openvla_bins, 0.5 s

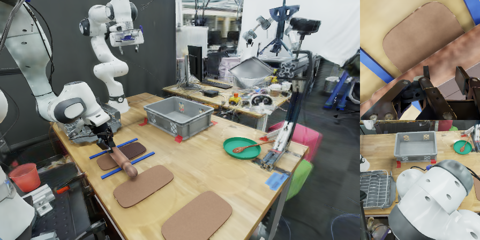R -334 137 865, 23 82 52, -8 -51 85, 41. Camera 546, -5 -90 -43

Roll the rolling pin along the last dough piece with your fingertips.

143 120 138 129 128 128 121
